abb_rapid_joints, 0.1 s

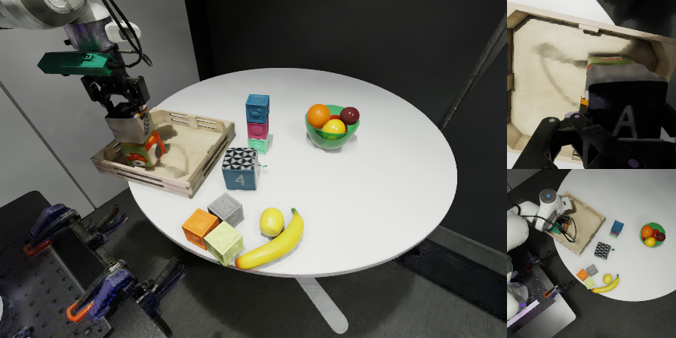R joints 13 7 9 -142 -3 149 -4, 441 181 150, 0 0 -100, -48 88 0, 77. Camera 207 -415 478, 56 46 -69, 61 -79 -3
MoveAbsJ [12.8,6.8,9.1,-142.1,-2.5,148.7,-3.6], vmax, fine, tool0;
g_MoveTo 76.7;

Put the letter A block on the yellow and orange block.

MoveAbsJ [13.0,6.5,8.8,-142.2,-2.6,148.7,-3.6], vmax, fine, tool0;
g_MoveTo 37.2;
